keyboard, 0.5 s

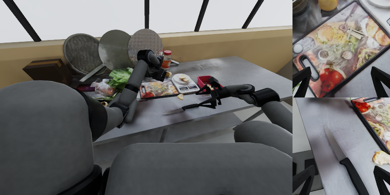R 308 397 371, -80 58 17, 21 0 98, 89. L 70 369 543, 27 82 51, 89 0 -46, 89. Base. Camera 523, 0 72 69, 100 0 0

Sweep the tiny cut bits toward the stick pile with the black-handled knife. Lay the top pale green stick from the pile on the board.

L> x1 B 21 14 -0.6
